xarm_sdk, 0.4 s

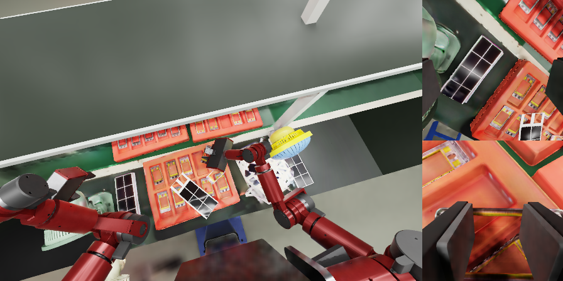R 466 -34 95, 34 53 -77, 84 -55 0, 32. L 419 430 299, 27 1 -96, 64 -75 17, 78. Camera 275 -8 904, 30 -8 -95, -25 -97 0
right.set_servo_cartesian([465.9, -34.0, 95.2, -179.8, -39.2, 56.8])
right.set_gripper_position(346)
left.set_servo_cartesian([419.2, 430.1, 299.4, 170.1, -12.3, 42.3])
left.set_gripper_position(848)

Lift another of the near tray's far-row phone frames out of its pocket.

right.set_servo_cartesian([468.6, -45.8, 94.7, -179.6, -38.9, 39.9])
right.set_gripper_position(415)
